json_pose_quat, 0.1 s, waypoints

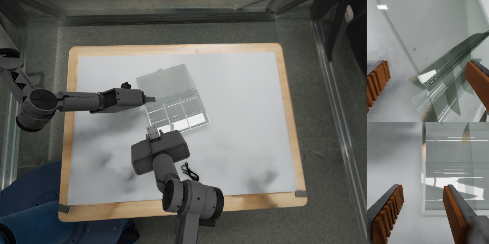R 391 87 66, 6 54 -84, 99 -12 0, 33. L 408 204 47, 69 -7 -72, 66 -34 67, 63. Camera 389 -33 727, 15 18 -97, 89 -45 5
{"right": {"position": [0.391, 0.087, 0.066], "rotation": [0.189, -0.718, -0.635, -0.212], "gripper": 0.033}, "left": {"position": [0.408, 0.204, 0.047], "rotation": [0.242, 0.768, 0.520, 0.286], "gripper": 0.063}}

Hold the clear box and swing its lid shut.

{"right": {"position": [0.391, 0.092, 0.060], "rotation": [0.190, -0.719, -0.634, -0.211], "gripper": 0.034}, "left": {"position": [0.411, 0.202, 0.045], "rotation": [0.243, 0.768, 0.519, 0.285]}}
